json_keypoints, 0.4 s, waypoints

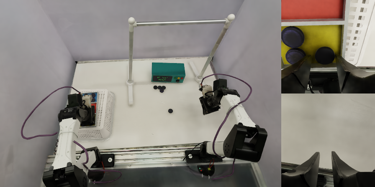R 234 -351 101, 23 6 -97, 26 -97 0, 22. L 191 334 128, 36 2 -93, 6 -100 0, 39. Camera -112 48 926, 52 -1 -86, -4 -100 -1
{"right": {"points": [205.8, -358.4, 217.3, 228.4, -330.9, 100.8, 239.3, -371.1, 100.9]}, "left": {"points": [148.1, 332.3, 240.1, 193.0, 304.7, 128.3, 189.4, 364.0, 128.0]}}

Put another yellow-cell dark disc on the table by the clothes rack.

{"right": {"points": [205.9, -358.3, 217.4, 228.0, -331.3, 100.8, 238.7, -370.5, 100.8]}, "left": {"points": [149.5, 332.3, 237.2, 194.5, 305.0, 125.3, 191.1, 364.5, 125.3]}}
